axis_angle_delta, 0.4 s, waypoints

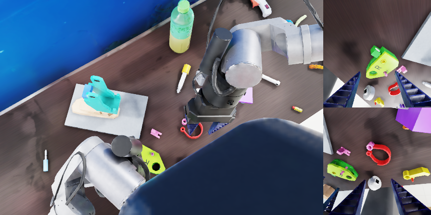R 235 -174 76, -11 33 -94, -44 -86 -25, 54. L 243 7 69, 7 -14 -99, 93 -34 12, 73. Camera 136 6 878, 25 -15 -96, -52 -85 0

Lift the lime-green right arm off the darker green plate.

right position: 0.1 0.1 0.0; rotation: 0.94 -0.32 -0.11 0.2; gripper: 5.5
left position: 0.1 -1.8 0.8; rotation: 0.37 -0.07 -0.93 25.4; gripper: 7.5
